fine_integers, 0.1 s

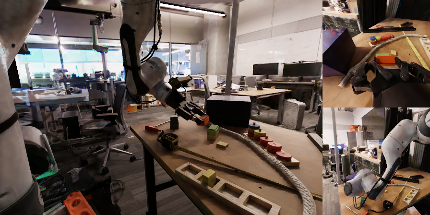R 592 62 71, 30 -81 -51, -94 -33 -4, 64. Camera 71 -308 258, 62 75 -21, 77 -64 -3
59188,6182,7061,18885,-13713,11126,6377

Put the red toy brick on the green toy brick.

60305,3449,7270,19076,-13692,11072,2371
